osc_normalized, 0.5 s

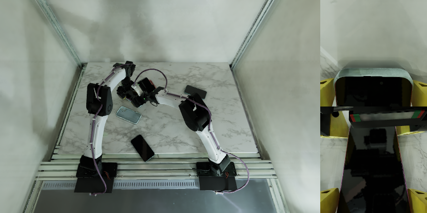R 421 120 40, 38 53 -76, 77 -64 -6, 72. L 479 196 13, 5 8 -100, 78 -62 -1, 75. Camera -110 -8 851, 50 -1 -87, -1 -100 1

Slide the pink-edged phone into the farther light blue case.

[-0.019, -0.043, 0.040, 0.063, -0.056, 0.006, -0.80, 0.008, 0.001, 0.013, -0.003, -0.012, 0.006, -0.46]
